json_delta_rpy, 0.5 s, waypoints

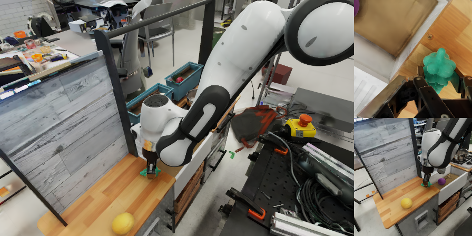R 655 172 22, 10 8 -99, -63 78 0, 41. Camera 299 471 686, 46 -60 -65, -79 -61 0

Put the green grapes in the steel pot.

{"arm": {"position": {"x": -12.0, "y": -32.3, "z": 64.6}, "rotation": {"roll": 0.2, "pitch": 0.0, "yaw": 0.1}, "grip": 0.02}}
